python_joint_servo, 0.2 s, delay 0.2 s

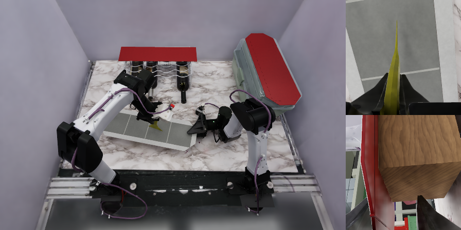R joints 19 127 33 84 -75 83, 235 -43 58, -6 100 -5, -4 -5 -100, 38. L joints -28 94 86 -78 31 83, 246 122 166, -18 -47 -87, -93 37 -1, 7. Camera -110 43 852, 49 -1 -87, -1 -100 0
right.servo_j([0.324, 2.208, 0.583, 1.471, -1.303, 1.455])
right.gripper.move(0.038)
left.servo_j([-0.485, 1.637, 1.500, -1.365, 0.533, 1.456])
left.gripper.move(0.007)

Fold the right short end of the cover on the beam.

right.servo_j([0.320, 2.172, 0.569, 1.469, -1.298, 1.442])
right.gripper.move(0.039)
left.gripper.move(0.000)
